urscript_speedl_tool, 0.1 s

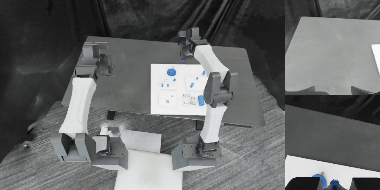R 238 752 646, -8 78 61, 99 -1 15, 11. L -193 641 476, 2 66 75, 100 1 -3, 74. Camera 871, -1 88 47, 100 1 0

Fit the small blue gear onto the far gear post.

speedl(in_tool([0.010, -0.062, 0.036, 0.12, -0.04, -0.19]), a=5) # right
rq_move(255) # right
speedl(in_tool([0.000, 0.000, 0.000, 0.00, 0.00, 0.00]), a=5) # left
rq_move(0) # left
